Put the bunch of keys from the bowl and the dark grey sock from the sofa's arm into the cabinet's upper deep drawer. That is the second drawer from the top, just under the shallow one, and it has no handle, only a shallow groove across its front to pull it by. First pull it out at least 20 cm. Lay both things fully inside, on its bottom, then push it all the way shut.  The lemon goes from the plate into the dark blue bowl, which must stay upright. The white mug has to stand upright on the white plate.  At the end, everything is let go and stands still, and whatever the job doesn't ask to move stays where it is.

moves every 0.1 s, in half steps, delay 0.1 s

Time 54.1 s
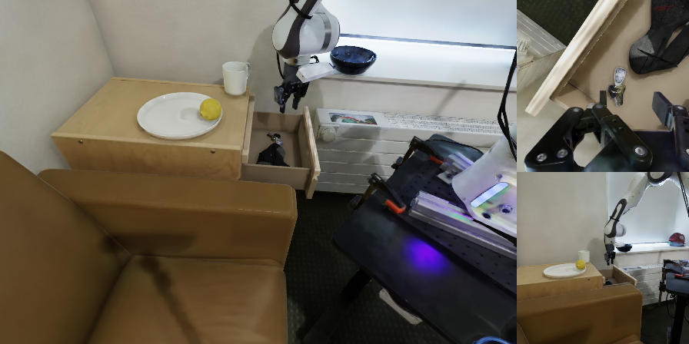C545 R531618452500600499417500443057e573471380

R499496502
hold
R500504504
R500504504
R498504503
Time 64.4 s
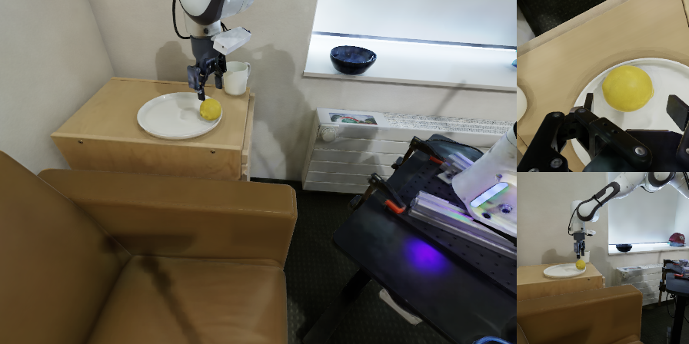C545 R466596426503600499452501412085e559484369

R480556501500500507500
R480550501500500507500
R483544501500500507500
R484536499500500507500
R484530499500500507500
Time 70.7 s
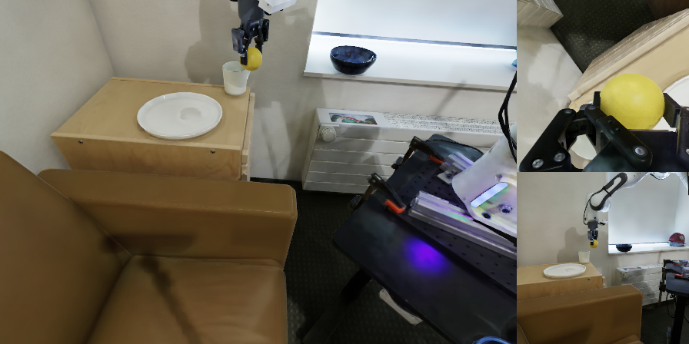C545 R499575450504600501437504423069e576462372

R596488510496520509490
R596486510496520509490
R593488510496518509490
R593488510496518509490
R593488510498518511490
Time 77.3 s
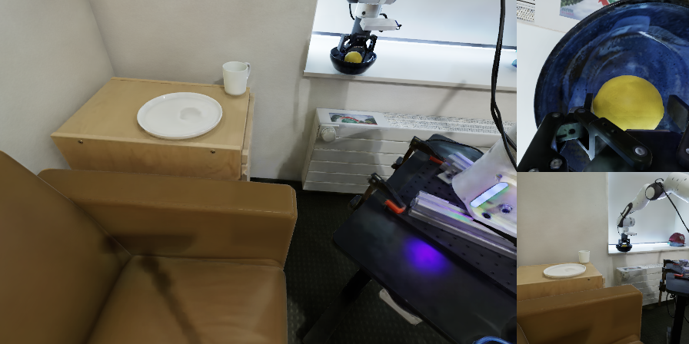C545 R600598516499600500401499485089e604480407

R507452497
R507404497
R506360494
R486346462498492499500
R466350431499484497500
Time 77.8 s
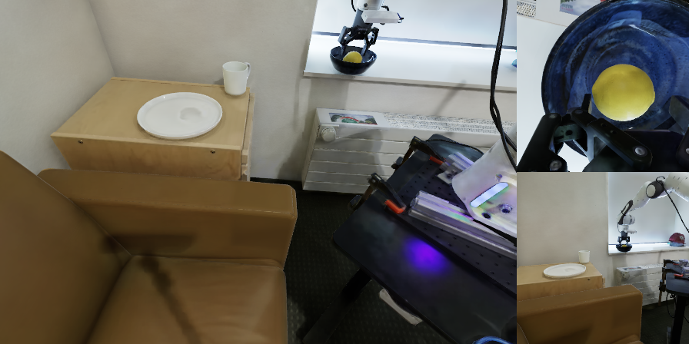C545 R599586518497600503401497484089e604475404

R453398403498478496500
R448442385496476495500
R453474384498476496500
R460490393500476496500
R459492397502476497500
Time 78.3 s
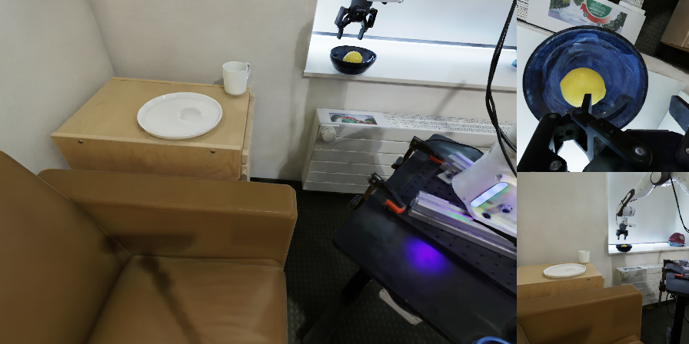C545 R586575505495600503404496471089e602462394

R459488402504476498500
R454484406504476498500
R450482408506476499500
R448482411504476500500
R443484418504474500500
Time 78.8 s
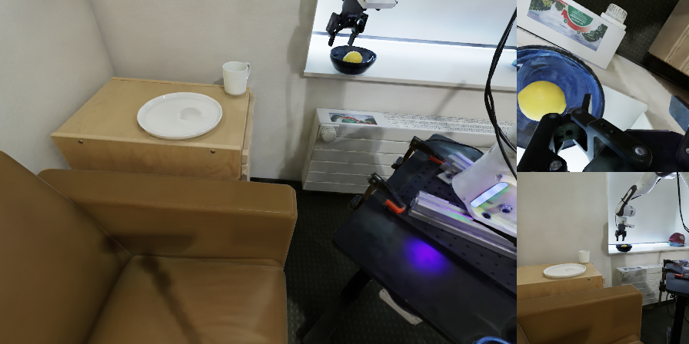C545 R573576491492600505410495457089e601455386

R442484424506474499500
R440486430506474499500
R436486437506474499494
R434486443506474499494
R434486450506476499495
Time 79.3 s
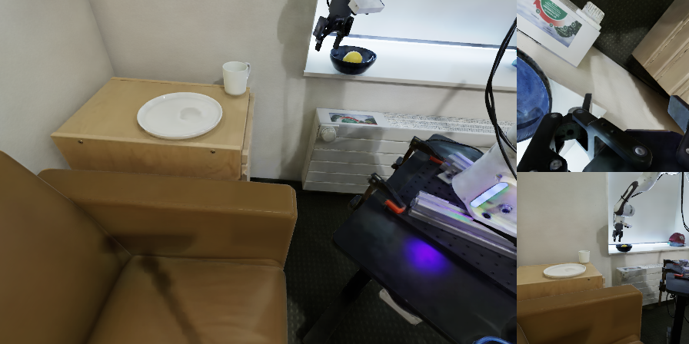C545 R557576480488599507418494444083e599451381

R432488458506476499495
R428488463506476499495
R427490469506476499495
R425490476506476499500
R423492483506476499500
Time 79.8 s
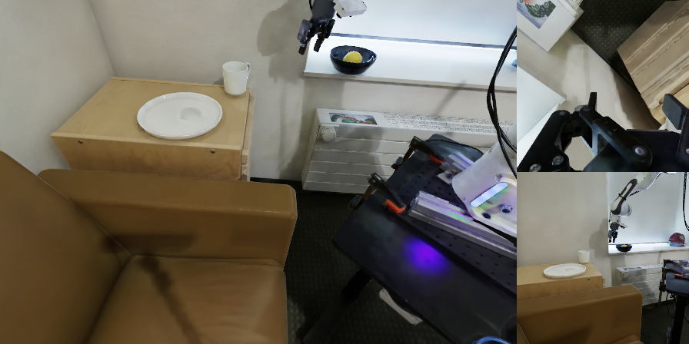C545 R541576473485599507427493432078e596451378

R420494491508476498500
R417498499508476498491
R413502501508476498491
R412506503507476497494
R411506505507476497496
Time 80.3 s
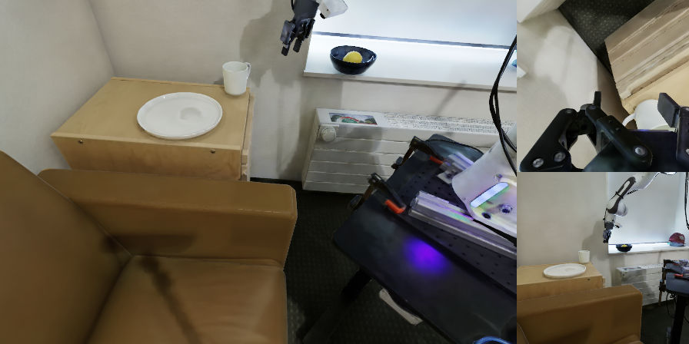C545 R524575469480598508437494422068e592453378

R409506505507474497500
R409506505507476497500
R409506505508476498496
R409506505507476497495
R409506505507476497495
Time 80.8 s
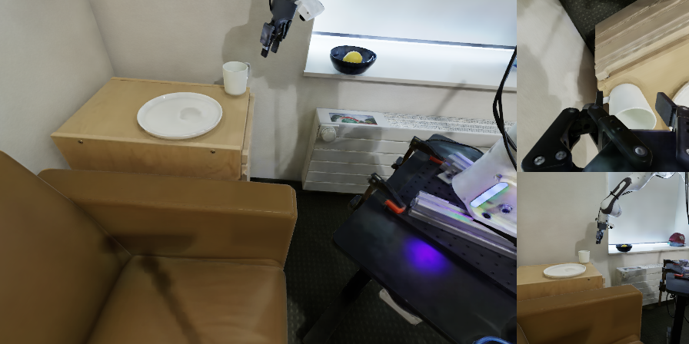C545 R506576466477597508449495414060e586458379

R407504504507476497495
R412506503507476497495
R423506505505478496500
R436506506505482496500
R461504508503486495500
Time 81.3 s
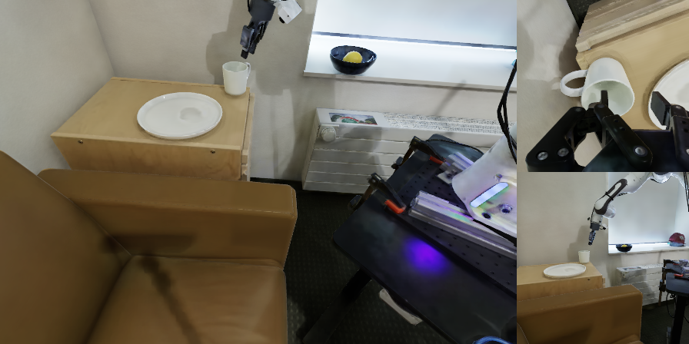C545 R489576465472596509461497408055e581464381

R471502508503488492500
R476500508503490492500
R475500505503490492500
R476500504500490493500
R479502503500490493500
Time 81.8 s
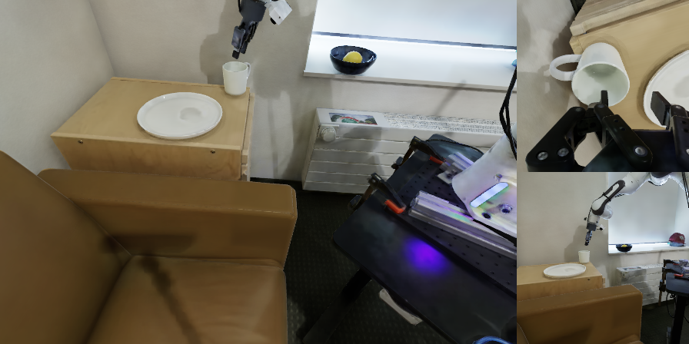C545 R483577464471595509465498406055e579467382

R482502502500492493500
R483502504503492492500
R484502502503492492500
R489500502501494491500
R493500503501494491500
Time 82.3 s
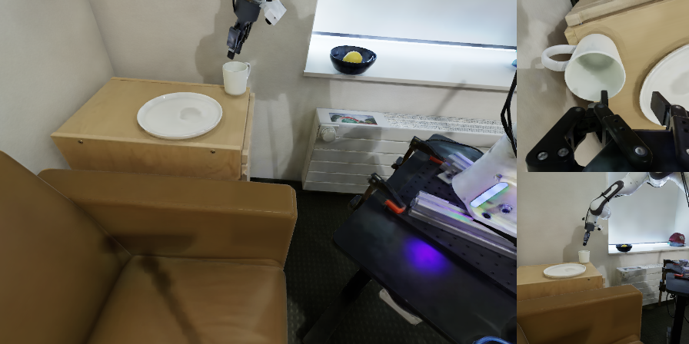C545 R480577464471595508468498405055e577469383

R498500506501496491500
R503500507501496491500
R504500505501496491500
R504500505501496491500
R504500505500498493500
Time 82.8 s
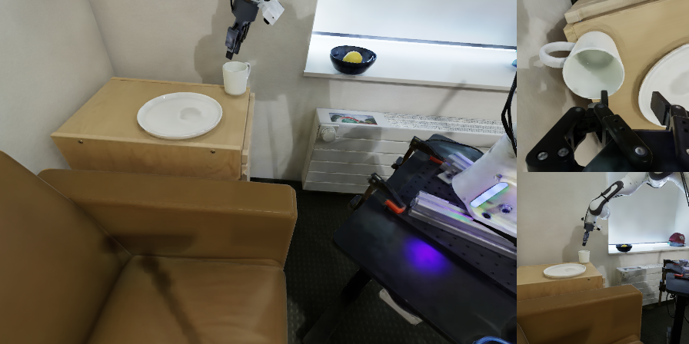C545 R479577464472596508470499405055e577470383

R504500505
R504500505
R502500504
hold
hold
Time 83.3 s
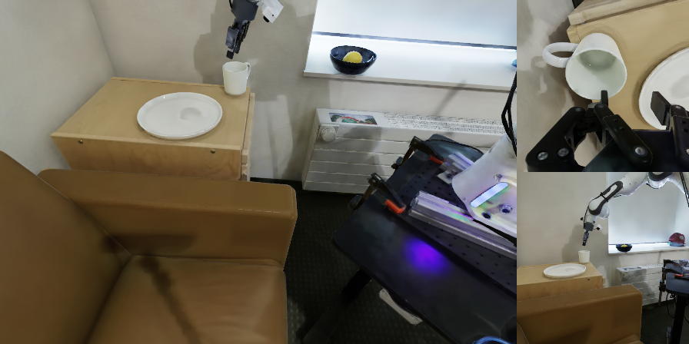C545 R480577465474596508471500404055e576471383

hold
hold
hold
hold
hold
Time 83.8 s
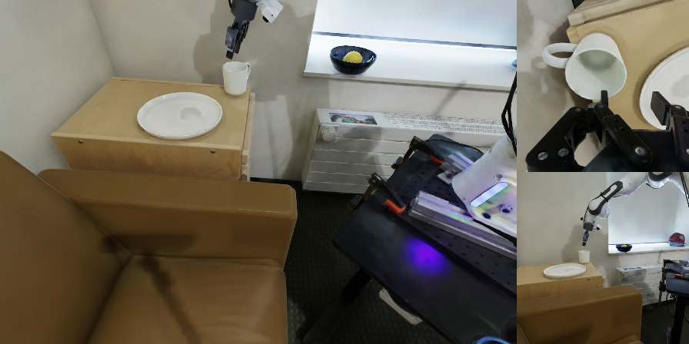C545 R479577465474596508470500405055e576472383

hold
R496530502
R489558502
R488564504
R481568507
R475566513
R477558514504500505500
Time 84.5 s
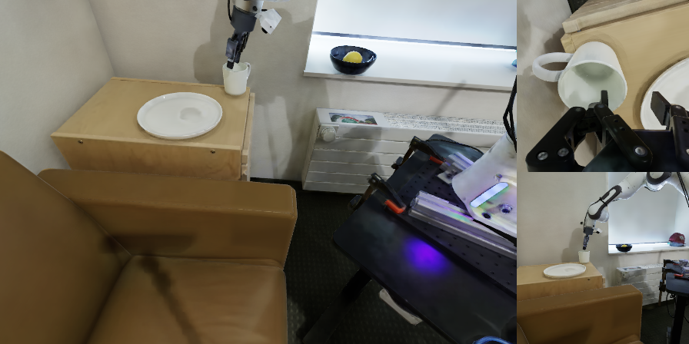C545 R479587464476597506470499405055e574476385

R480552513504500505500
R484544511503500507500
R487536508503500507500
R488526507503500507500
R491518503503500507500
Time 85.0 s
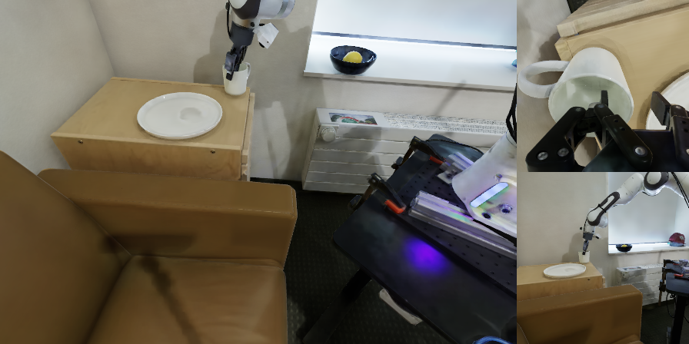C545 R479596464477597507470499405055e572481386

R488510504503500507500
R488504504503500507500
R488502504503500507460
R489500502503500507460
R489500502503500507460
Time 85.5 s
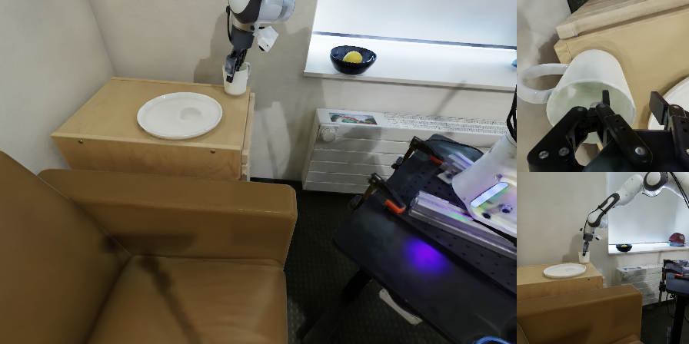C545 R479597465476597507470500405042e571482387

R489500502503500507460
R493502500501500506469
R497502498500498504479
R499502497499498502488
R502502497499498502493
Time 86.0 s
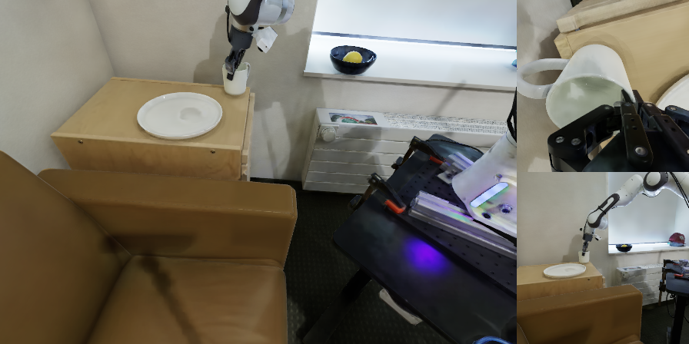C545 R477597465474596509469501405007e571483387

R503492495499498502493
R506482494497498501493
R507444493
R507408493
R507410490
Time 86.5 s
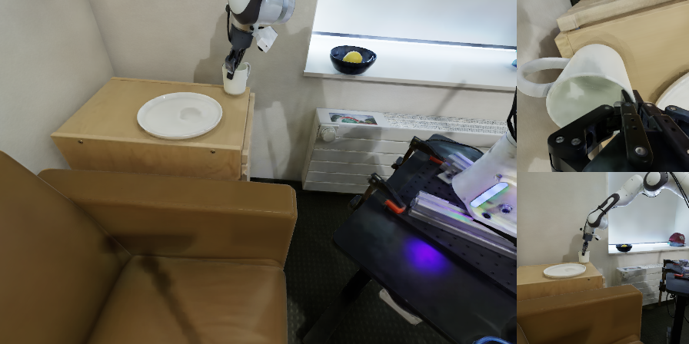C545 R477595466473596509469500405007e572482387

R510424488
R514448485
R516468486
R516476486
R513476492
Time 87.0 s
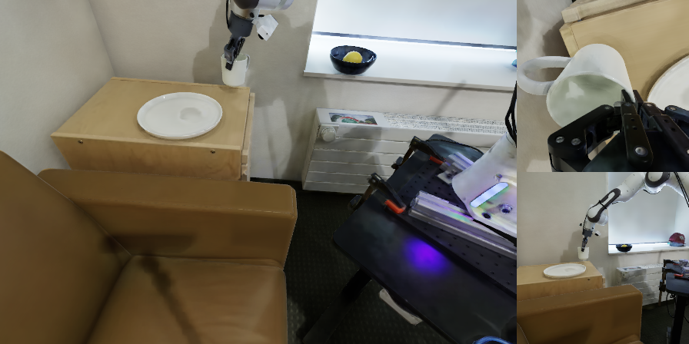C545 R477588465473596508470500405007e573478385

R509480497
R506486499
R504494500
hold
R501504503
